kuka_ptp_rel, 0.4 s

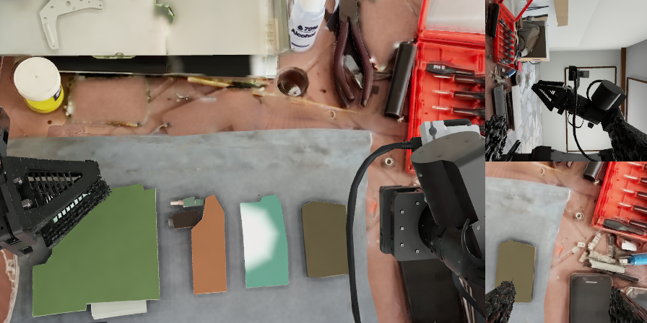R joints 29 80 63 -47 12 22, 305 -184 144, 47 2 -88, 6 -100 1, 66. L joints -1 81 27 54 66 -88, 306 146 216, 37 -93 1, -4 -1 100, 71. Camera 129 60 872, 29 -8 -95, -2 -100 8

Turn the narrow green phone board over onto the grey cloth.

R: PTP_REL {A1 0.04, A2 -0.14, A3 -0.09, A4 -0.20, A5 -0.19, A6 -0.08}
L: GRIP(71.9)
